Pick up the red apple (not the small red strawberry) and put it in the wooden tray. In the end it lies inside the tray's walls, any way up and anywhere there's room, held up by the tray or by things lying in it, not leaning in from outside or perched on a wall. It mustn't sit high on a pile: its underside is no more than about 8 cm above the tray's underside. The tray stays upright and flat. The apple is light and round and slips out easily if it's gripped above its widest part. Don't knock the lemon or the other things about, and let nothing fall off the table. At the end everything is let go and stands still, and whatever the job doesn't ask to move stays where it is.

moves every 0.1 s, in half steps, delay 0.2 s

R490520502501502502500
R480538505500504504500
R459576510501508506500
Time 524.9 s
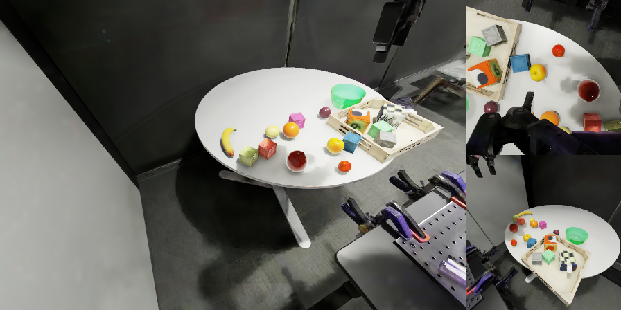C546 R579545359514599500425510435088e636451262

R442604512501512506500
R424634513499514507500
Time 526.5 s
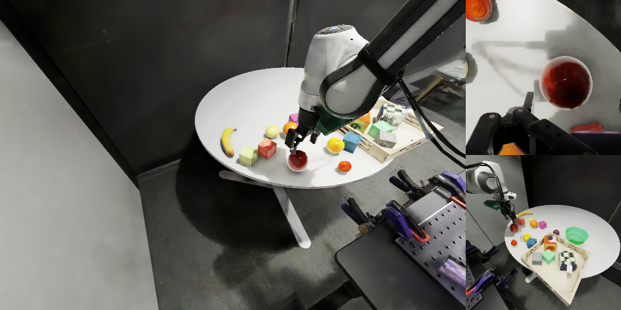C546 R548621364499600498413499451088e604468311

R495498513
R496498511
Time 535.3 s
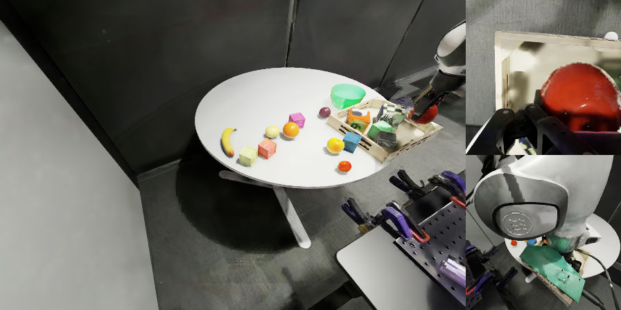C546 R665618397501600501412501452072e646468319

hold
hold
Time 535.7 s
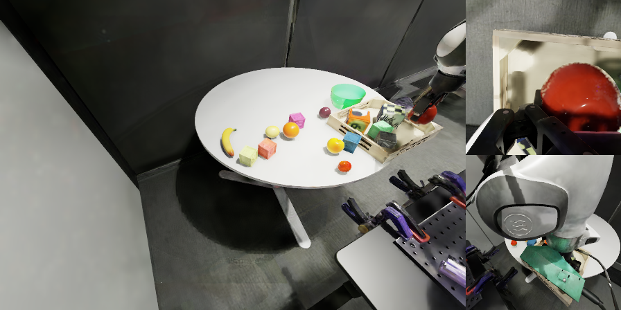C546 R665618397500600500412500452072e647468319

hold
hold
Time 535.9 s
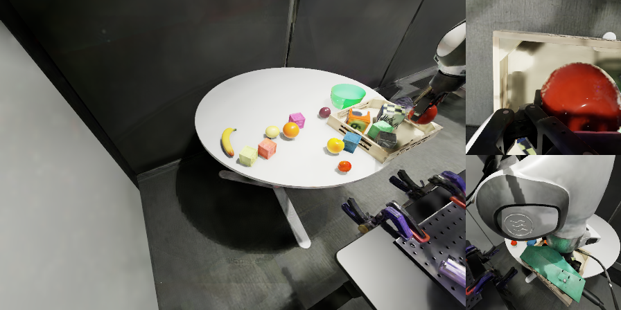C546 R665619397500600500412500452072e647468319

R502528499
R502554499
R504564500
R505570506
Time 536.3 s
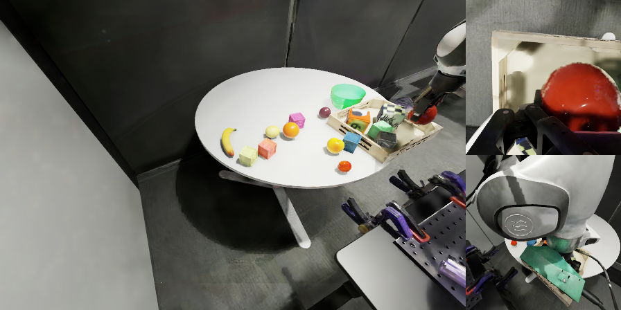C546 R665620396500600499412499452072e647469320

R507564510
R505556511
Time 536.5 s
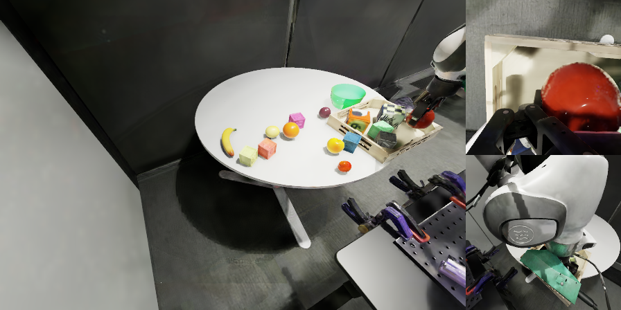C546 R665625395499600498412498452072e648471323

R505546511
R505536511
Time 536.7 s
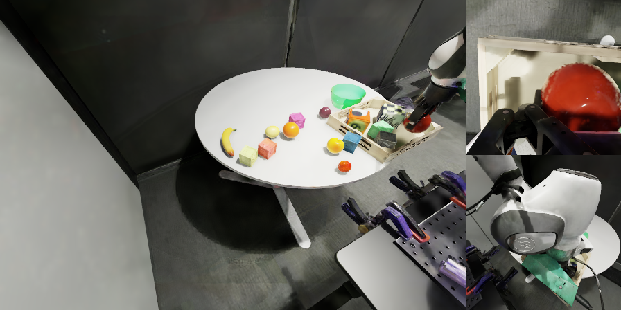C546 R665630395499600498412498452072e649475326

R505530511
R505526511
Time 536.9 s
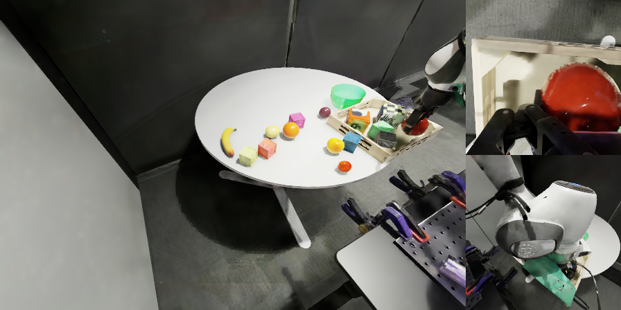C546 R665632395499600498412498452072e649476327

R505524511
R504524509
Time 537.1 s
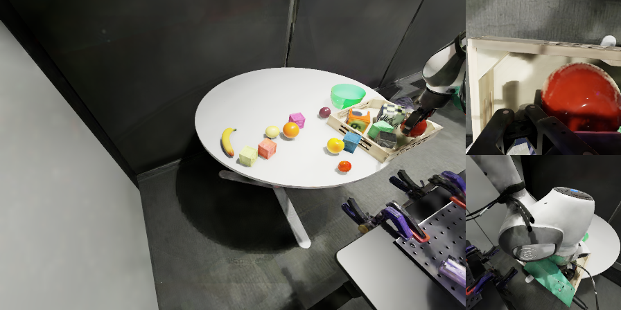C546 R665634395499600498412498452072e649477329

R504522509
R504518509
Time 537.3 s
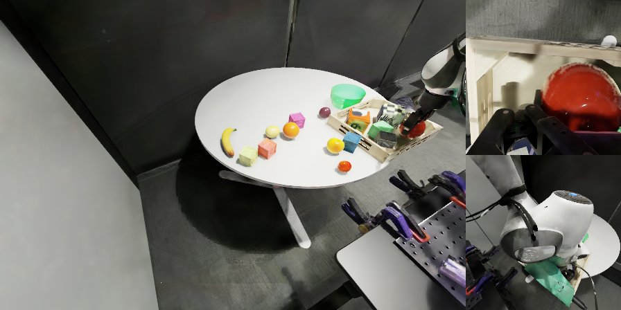C546 R665636395499600498412498452072e650478330

R504512509
R504508509
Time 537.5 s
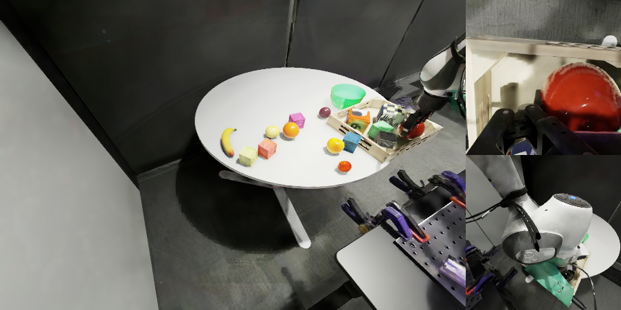C546 R665637395499600498412498452072e650479330

R505504506
R505504506
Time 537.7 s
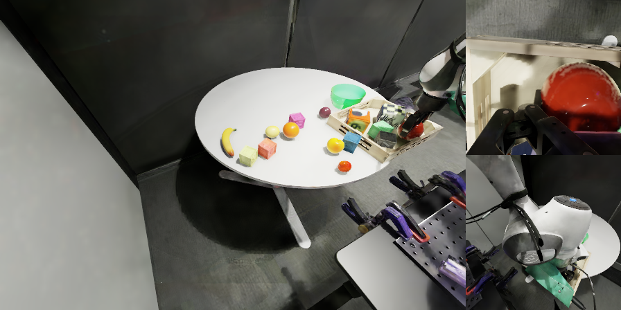C546 R665637396499600498412498452072e650479330

R504504503
R503504501
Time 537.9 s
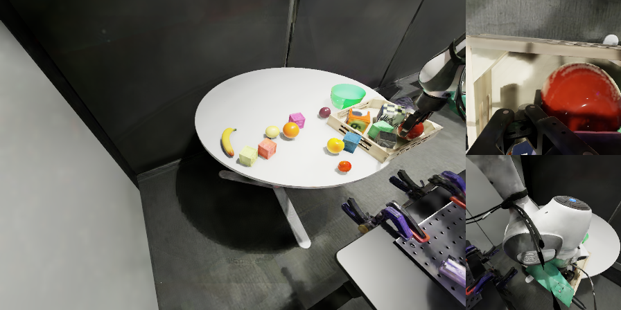C546 R665637396499600499412499452072e650480331

hold
hold
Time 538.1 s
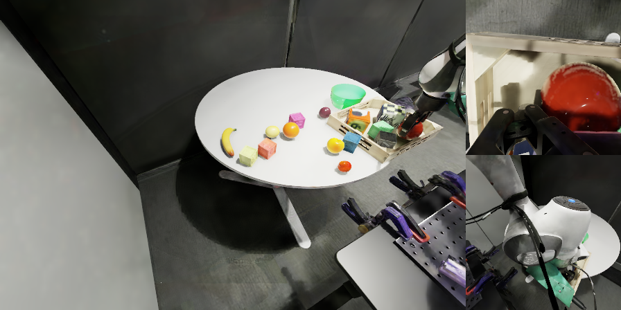C546 R665637397499600500412499452072e650480331

R503498496
R503498496
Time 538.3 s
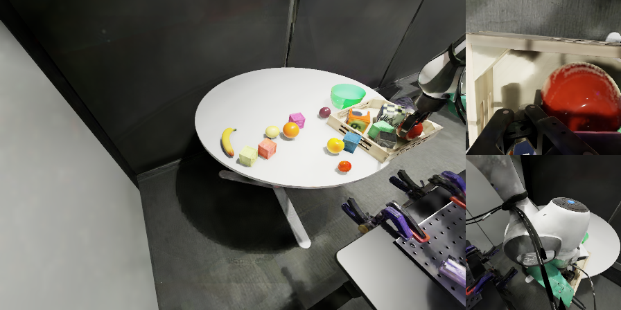C546 R665638397500600500412500452072e650480331

R503498496
R501498497
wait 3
R501498497500498500517
R499498498500498500517
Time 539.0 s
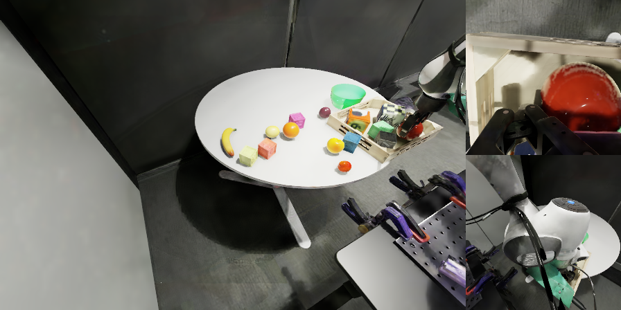C546 R665638397500600500412500452072e650480331

R499496498500500500517
R499496498500500500511
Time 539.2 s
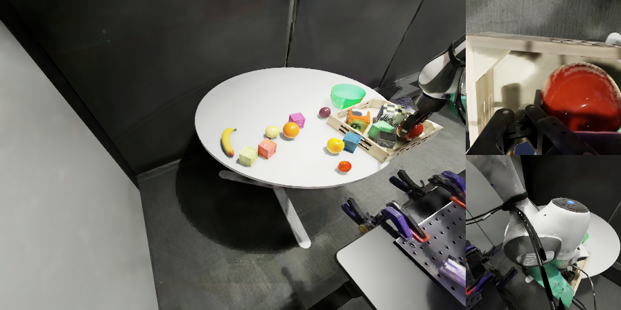C546 R665638397500600500412500452078e650480331

R499482498
R499470498
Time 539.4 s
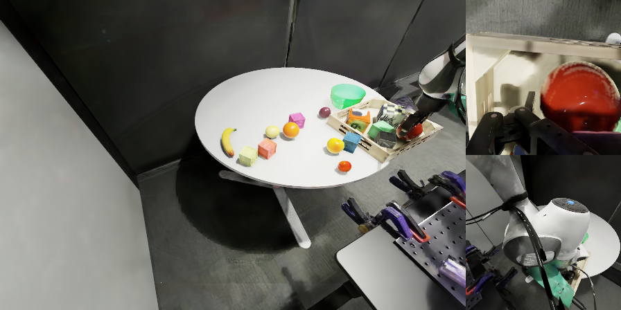C546 R665638397500600500412500452089e650480331

R499436498
R500408496
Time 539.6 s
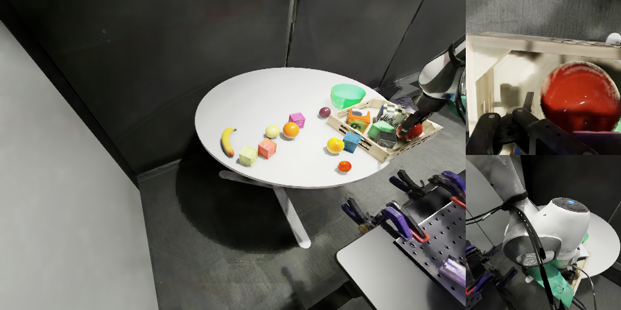C546 R665637397500600500412500452089e650479330

R498378492
R496358486
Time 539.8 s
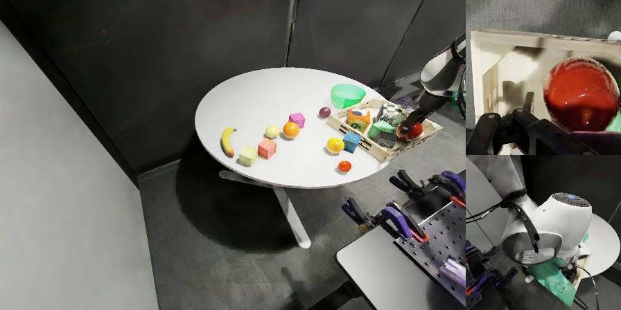C546 R666633398500600502412501452089e649477328

R495368485
R493386481
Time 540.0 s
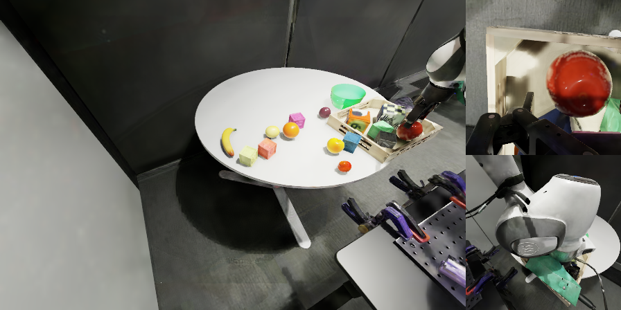C546 R666624399500600502412501452089e648472323

R493422479
R493448481
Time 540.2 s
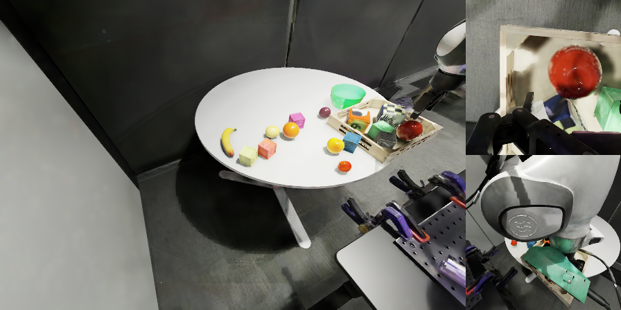C546 R666614399500600502412501452089e647467317

R492474484
R494488487
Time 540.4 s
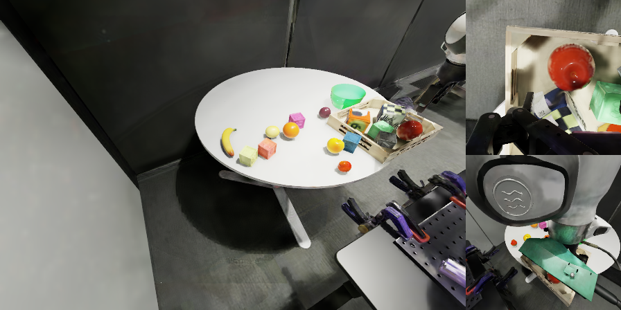C546 R666609398501600502412501452089e646464314

R493494490
R494496492
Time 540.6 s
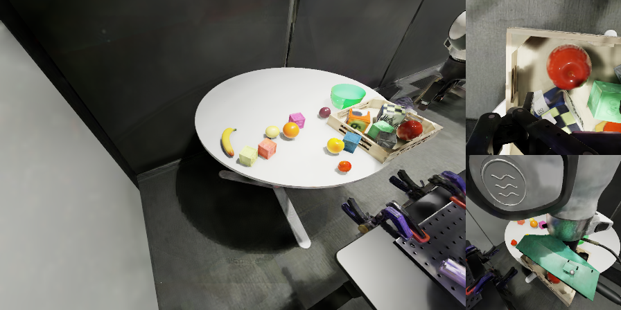C546 R666608397501600502412501452089e645463313

R495496494
R496494495
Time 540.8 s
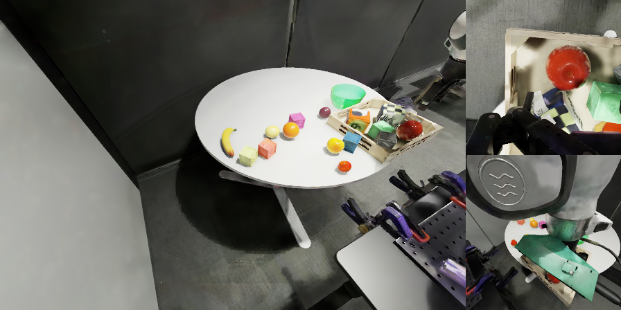C546 R666608397500600501412501452089e645463312

R496494500
R496496502
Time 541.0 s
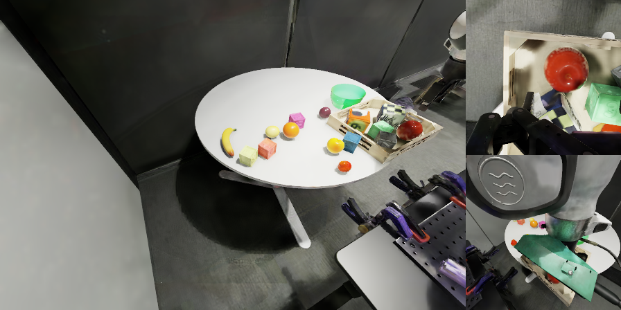C546 R666608396500600500412500452089e645463312

R497498504
R497500504
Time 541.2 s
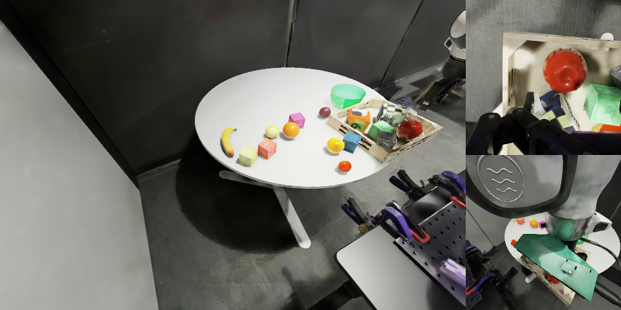C546 R666607396500600500412500452089e645463312

hold
hold
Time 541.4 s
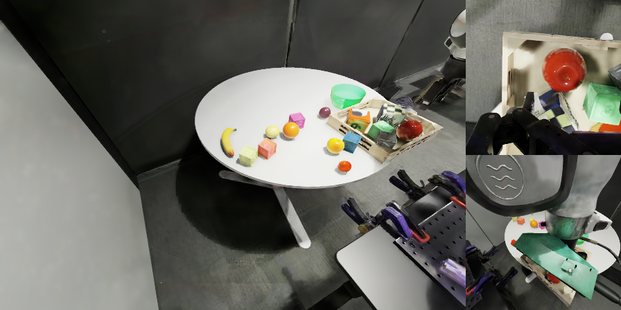C546 R665607396500600500413500451089e645463312

hold
hold
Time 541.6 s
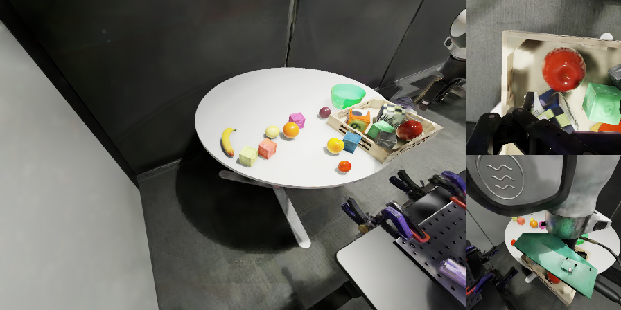C546 R665607396500600500413500451089e645463312

hold
hold
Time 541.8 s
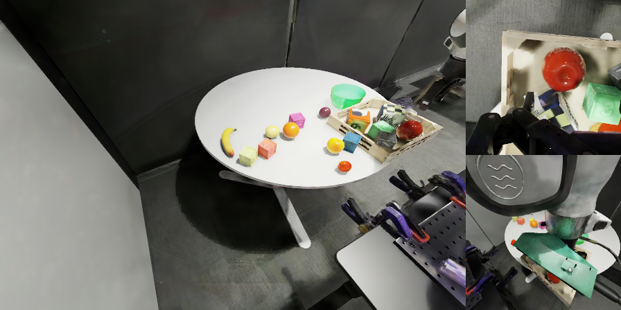C546 R665607396500600500413500451089e645463312

hold
hold
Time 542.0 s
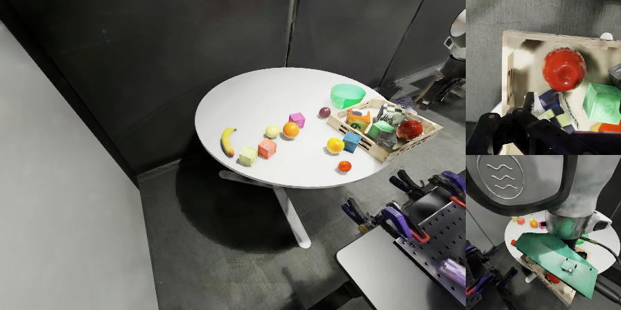C546 R665607396500600500413500452089e645463312

hold
hold
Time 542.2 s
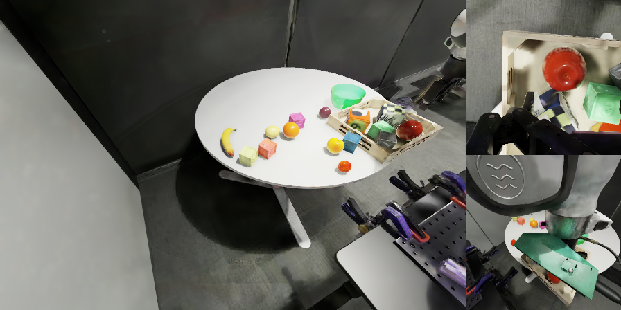C546 R665607396500600500412500452089e645463312

hold
hold
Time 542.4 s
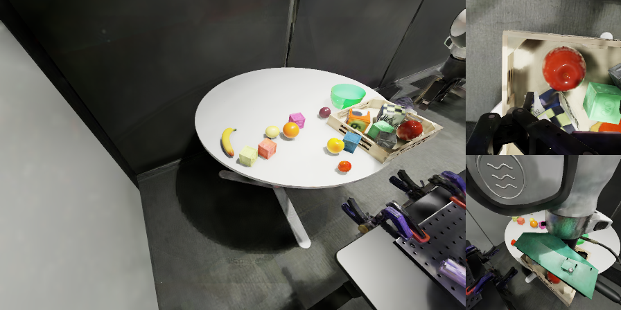C546 R665607396500600500412500452089e645463312

hold
hold
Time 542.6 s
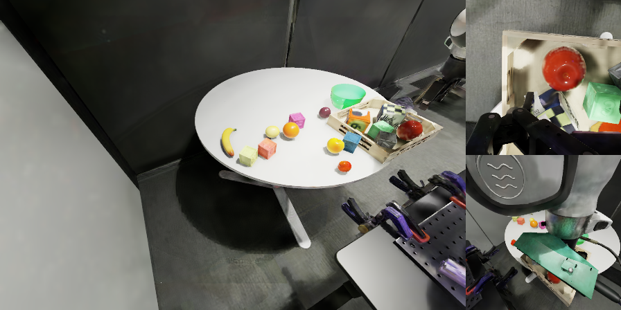C546 R665607396500600500412500452089e645463312

done
